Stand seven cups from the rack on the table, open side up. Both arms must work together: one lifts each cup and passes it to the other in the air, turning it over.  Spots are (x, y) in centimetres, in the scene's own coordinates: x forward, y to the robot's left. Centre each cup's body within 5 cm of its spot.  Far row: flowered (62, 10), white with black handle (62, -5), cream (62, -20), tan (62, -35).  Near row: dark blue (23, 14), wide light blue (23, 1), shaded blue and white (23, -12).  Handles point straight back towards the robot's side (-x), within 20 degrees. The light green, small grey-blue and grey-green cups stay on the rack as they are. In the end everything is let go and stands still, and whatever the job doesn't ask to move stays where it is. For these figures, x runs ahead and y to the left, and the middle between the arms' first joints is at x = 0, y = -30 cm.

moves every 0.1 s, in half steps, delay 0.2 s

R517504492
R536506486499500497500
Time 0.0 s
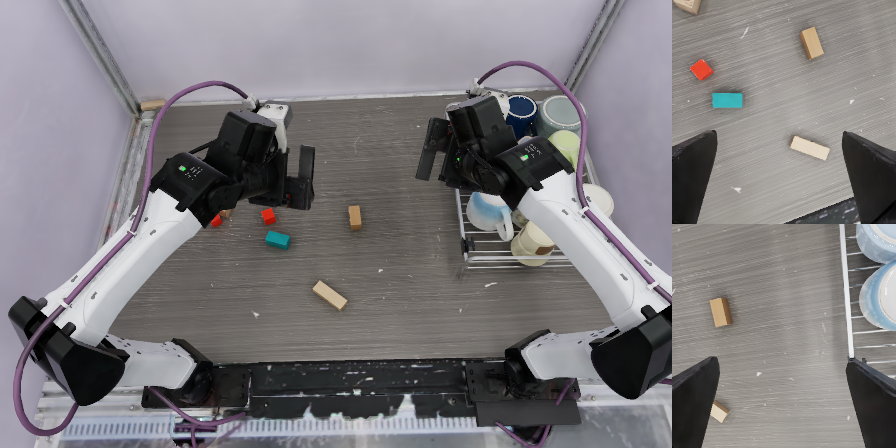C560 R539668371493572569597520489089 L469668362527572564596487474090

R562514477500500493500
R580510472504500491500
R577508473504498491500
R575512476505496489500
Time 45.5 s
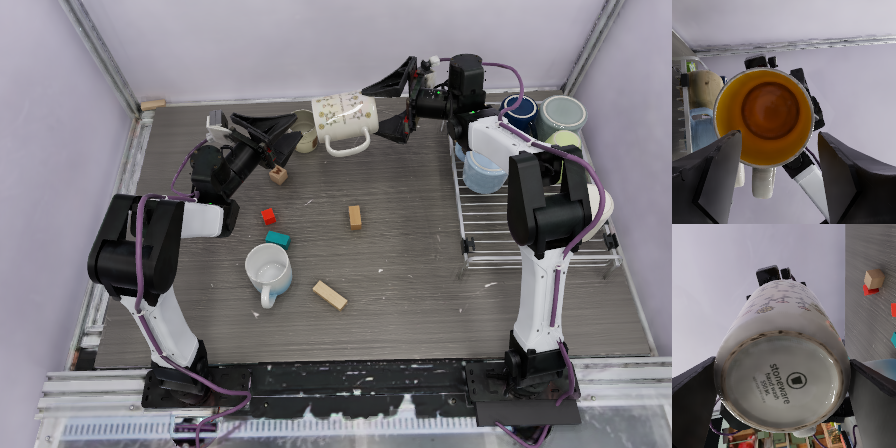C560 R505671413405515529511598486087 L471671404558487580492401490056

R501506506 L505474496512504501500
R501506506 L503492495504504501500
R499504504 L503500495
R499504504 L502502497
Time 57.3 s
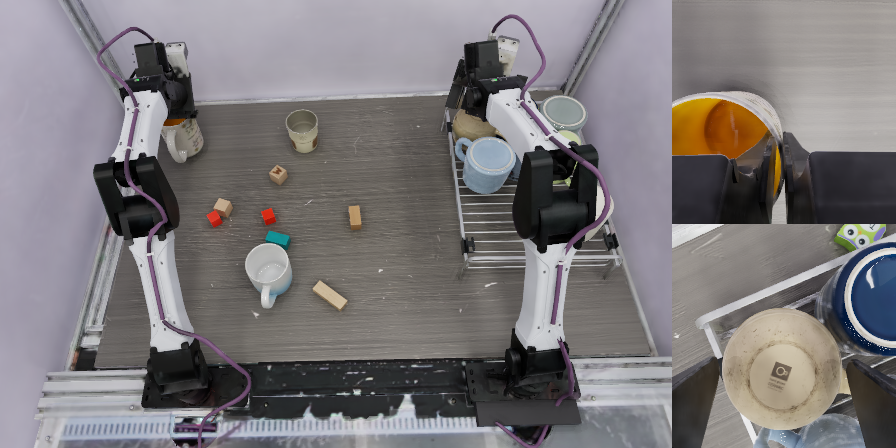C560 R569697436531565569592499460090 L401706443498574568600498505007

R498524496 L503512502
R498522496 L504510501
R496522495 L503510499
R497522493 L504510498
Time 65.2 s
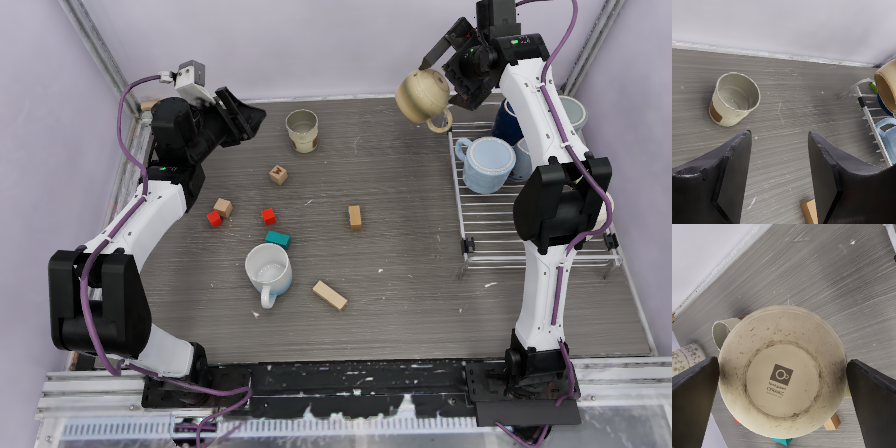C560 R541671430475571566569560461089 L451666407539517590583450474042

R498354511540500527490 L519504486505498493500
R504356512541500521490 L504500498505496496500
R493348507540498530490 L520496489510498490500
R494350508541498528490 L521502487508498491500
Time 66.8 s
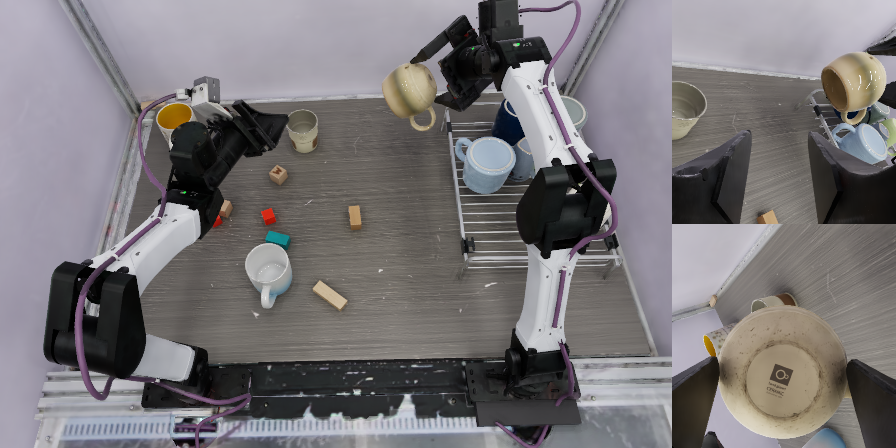C560 R535667428462566565556572459089 L463661400544502590575444465042

R495356504539496524490 L518504488505500493500
R490370500535496524490 L518492488508500491500
R478378493529492532490 L533484476515500486500
R469378486525490541490 L556480461519502479500
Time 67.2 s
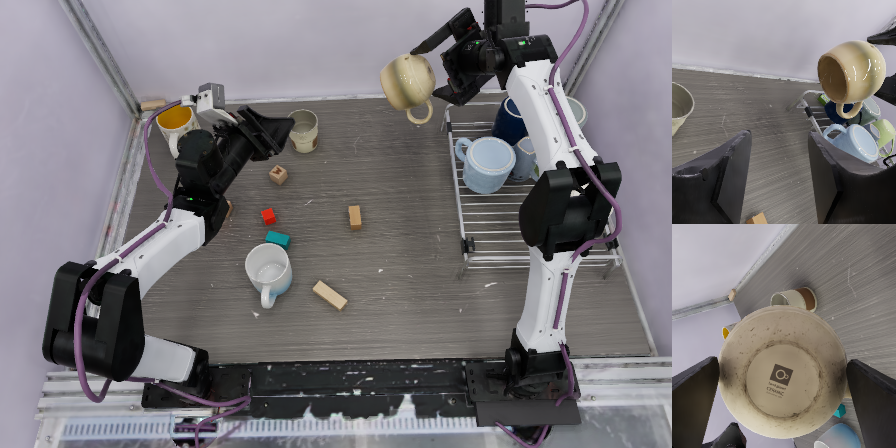C560 R534660428457561567551578462089 L466661398544498590572442462042

R465380481524488543490 L560478458519504479500
R461376476522486546490 L557468459522502474500
R456372472521484548490 L551460460525498474500
R458372473520484545490 L548464462522498474500
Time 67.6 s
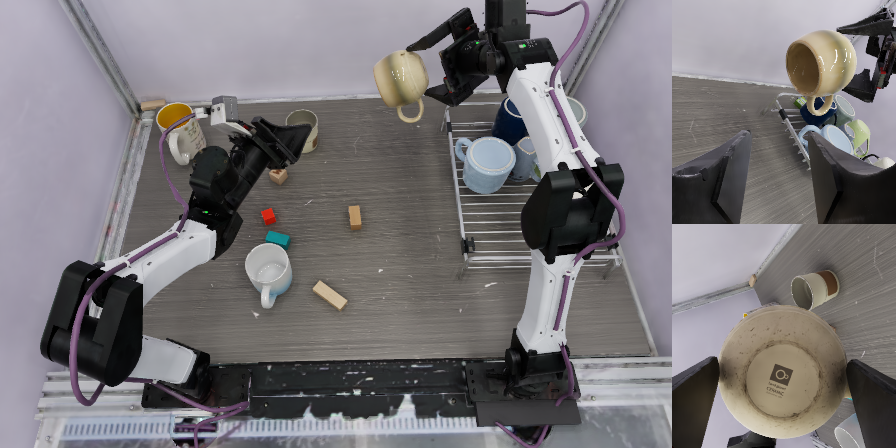C560 R530658426447556564540583461089 L476658391548486587565440454042

R455374467517482546490 L551468460522500474500
R455376462516480547490 L549474463521498473500
R458380459516480545490 L547488469519498476500
R450380449512476547490 L544492474515498479500
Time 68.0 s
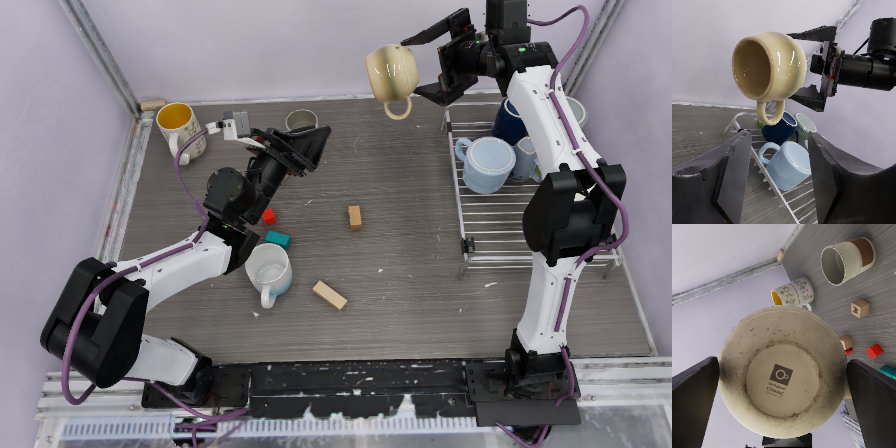C560 R525654424436549560527587458089 L486650383548469582556438444042

R441376441509472550490 L535492478514496480500
R433376428506468555490 L518496488509494487500
R430378421504464554490 L507504497505494493500
R449384433510470543490 L497514508
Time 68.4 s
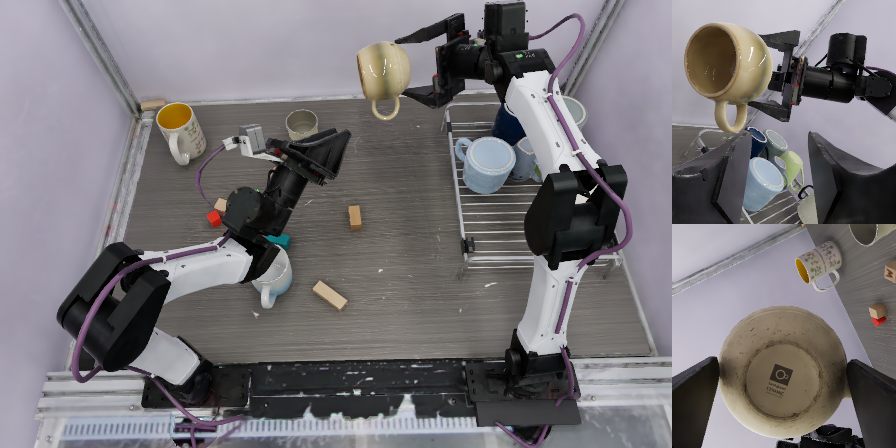C560 R520651419425541552513586452089 L494646378545457578547437438042

R457384439513472538490 L498522511498494503500
R463390444514476533490 L500528510497496505500
R465398442512476532490 L502530511495496507500
R466402443512476528490 L503530509494498508500
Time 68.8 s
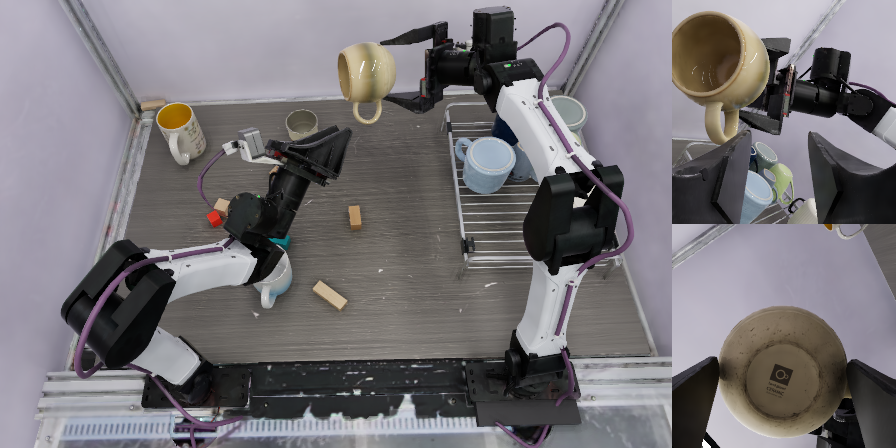C560 R513647414415531542504584446089 L493644378542453578546437437042

R475406451516480523490 L503524507495498507500
R480408458518484520490 L501514503
R484412460519488518490 L501510503
R484416460520488516490 L501508503
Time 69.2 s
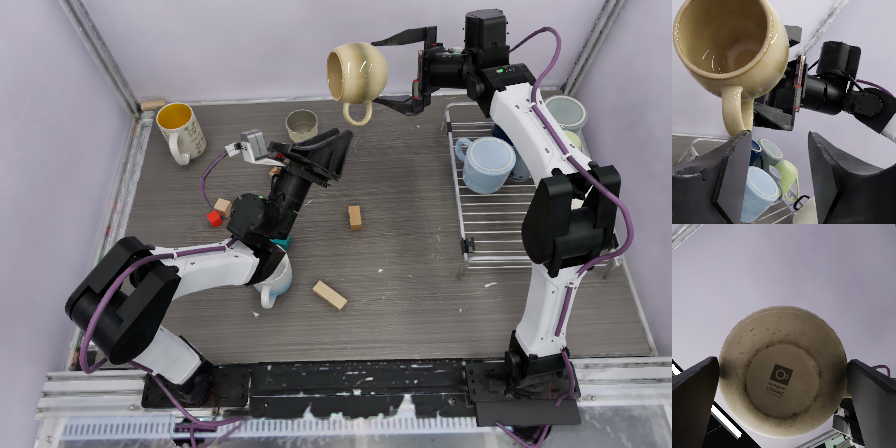C560 R508645410410527536501581442089 L493647379543455579548437438042

R480418458521488515490 L501506503
R480414458521488515490 L502506501
R484414460521488515490 L502504501
R489416463523490513490
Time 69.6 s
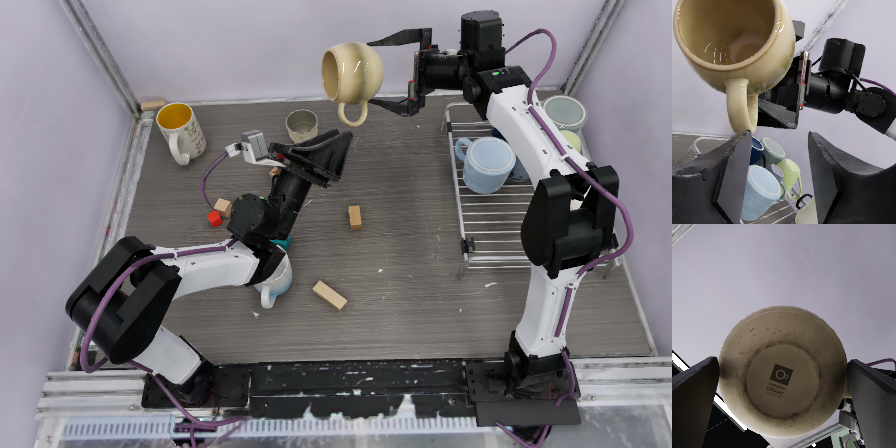C560 R506644409409525534500580441089 L493648379543456579549438439042

R495420468523490513490
R497422469524492511490
R499422470524492511490
R499424470522492510490
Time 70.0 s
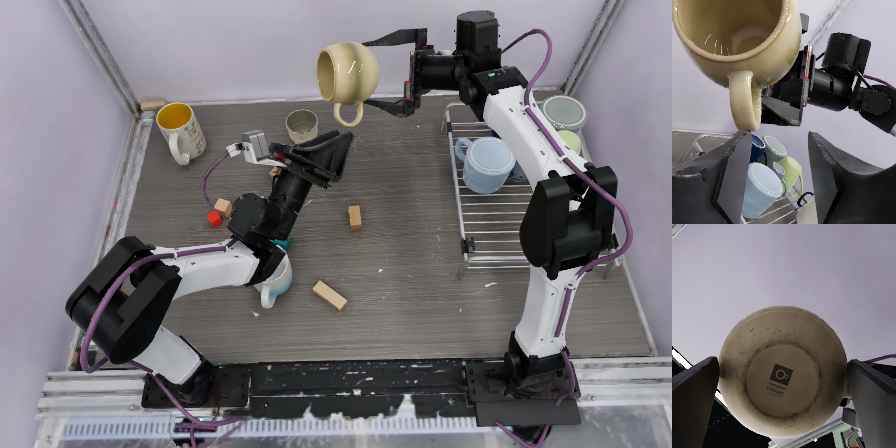C560 R504643408409524533500580440089 L493648379543457579549437439042

R499428473522492510490
R499444480517494507490
R498468492511496505490
R498490503
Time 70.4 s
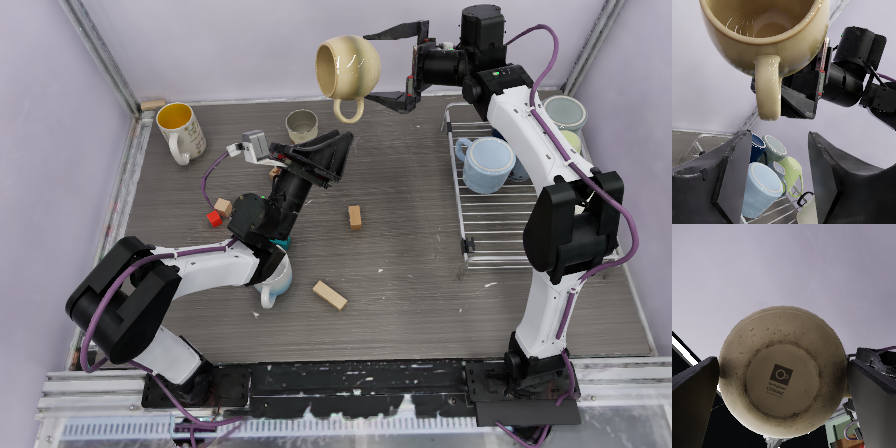C560 R505635404407518531498585447089 L493648379543457579549437439042

R500502510
R499504512
R499506512
R500508510
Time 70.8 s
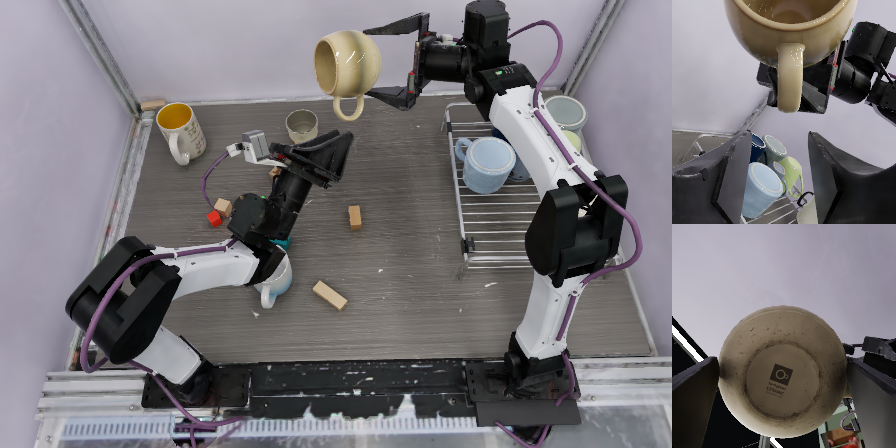C560 R504633403406516530498586449089 L493648379543457579549437439042

R499512512
R499516512
R500516510
R500516510
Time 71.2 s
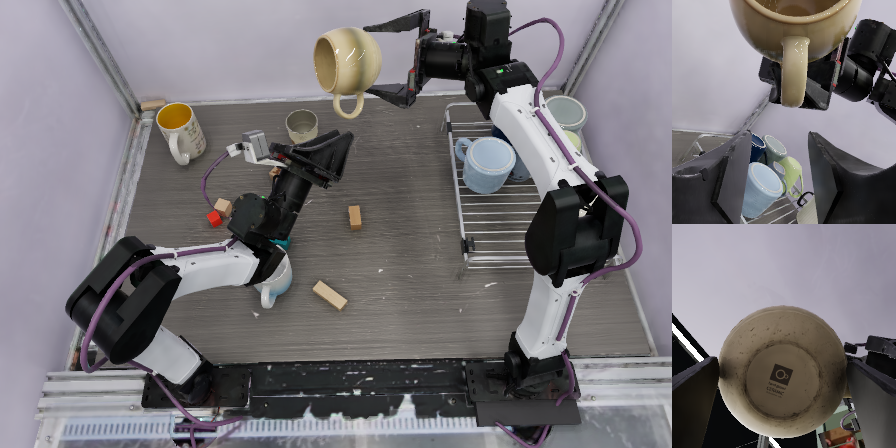C560 R504631403406515531497587450089 L493648379543457579549437439042

R500514507
R501510506
R501506503
R501504503
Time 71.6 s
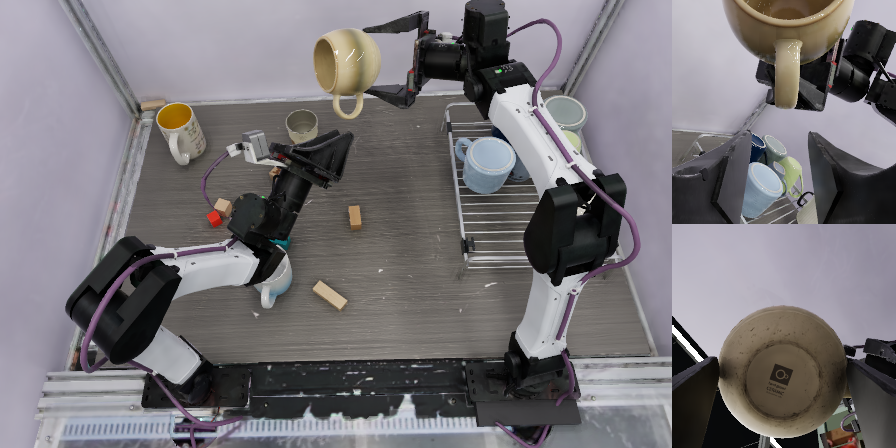C560 R504633404406516531498586449089 L493648379543457579549437439042

R502504501
R500504500
R500504500
R500504500
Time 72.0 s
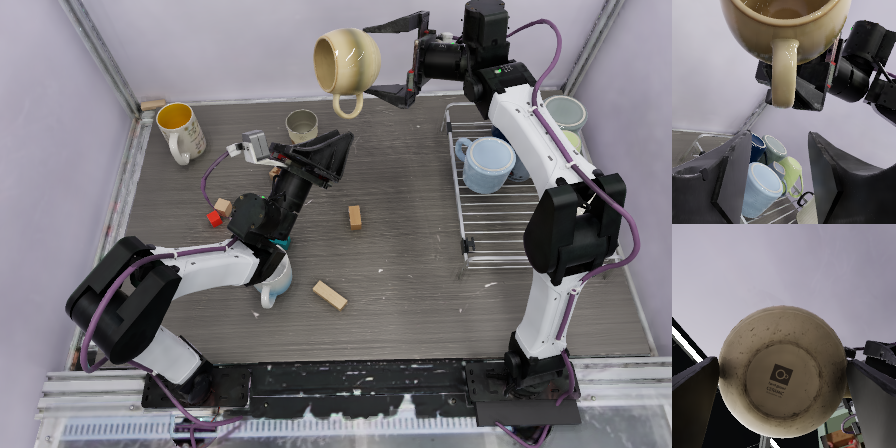C560 R504633404406516531497586449089 L493648379543457579549437439042

L504492508502504501500
L509486516502508504500
L520478531502510504500
L524468546502506504500
L531468550
L534472550
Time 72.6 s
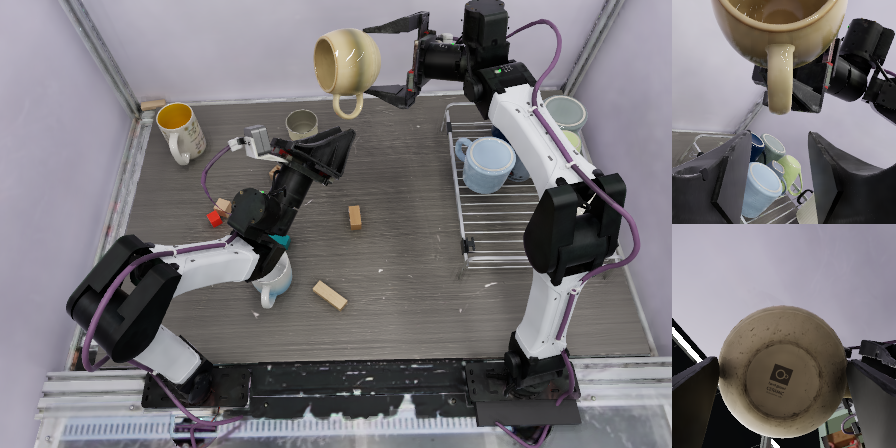C560 R504633404406516531498586449089 L495646382546456577548439437042

L527478542
L520482538
L511488530
L507490522
